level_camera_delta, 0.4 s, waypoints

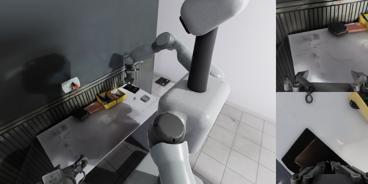R -75 779 1025, 0 100 1, -99 1 -12, 14. L -284 591 266, -35 61 71, 89 -3 46, 89. Camera 796, 0 63 78, 100 -1 0

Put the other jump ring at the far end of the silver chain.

R501503499499500500486
